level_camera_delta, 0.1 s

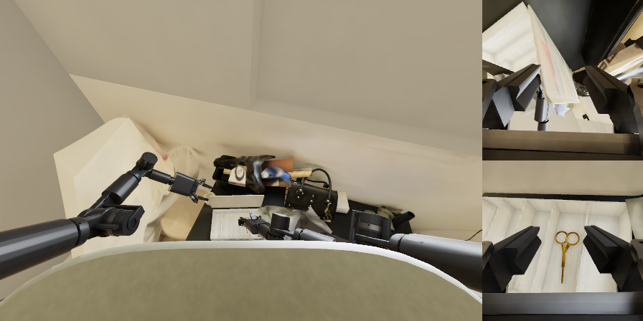R 32 922 377, -29 78 56, 95 19 23, 54. L -177 782 457, 74 67 6, 29 -40 87, 54. Base. Camera 982, 0 75 67, 100 0 0

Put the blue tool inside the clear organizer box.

R498483501500499500499 L500500500500500500502
